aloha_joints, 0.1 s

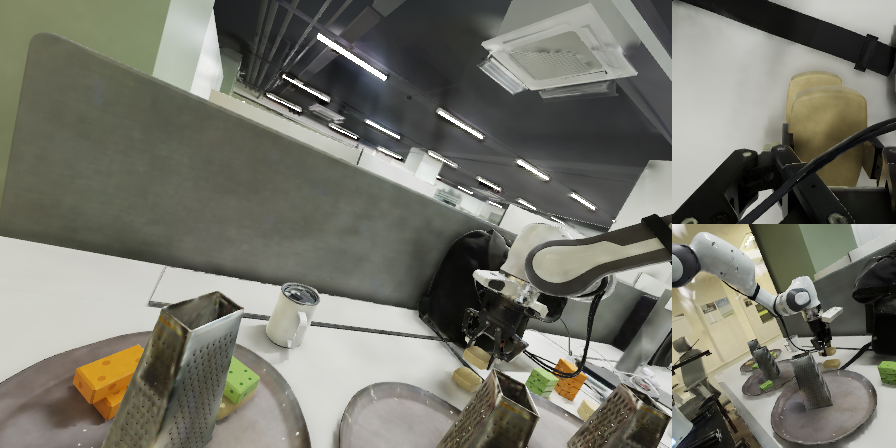R joints -37 48 27 -95 -28 136 -102, 658 -153 75, 0 0 -100, -97 -24 0, 50. Camera 312 513 346, 88 -45 -16, -37 -86 36
[-0.644, 0.842, 0.476, -1.664, -0.486, 2.381, -1.774, 0.57]

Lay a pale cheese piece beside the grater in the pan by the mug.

[-0.636, 0.788, 0.486, -1.769, -0.495, 2.428, -1.706, 0.12]
